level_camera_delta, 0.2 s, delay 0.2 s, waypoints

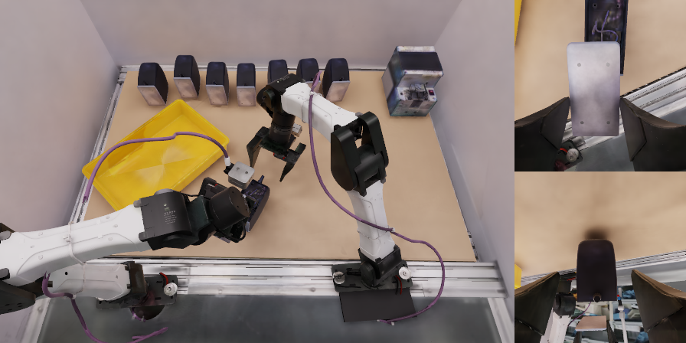R 23 751 408, -15 94 -30, 89 -1 -46, 88. L -76 669 243, 26 77 58, 89 3 -45, 60. Camera 842, -1 88 47, 100 1 0

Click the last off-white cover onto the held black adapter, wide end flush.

R493516494487502506501 L508498496500505498480
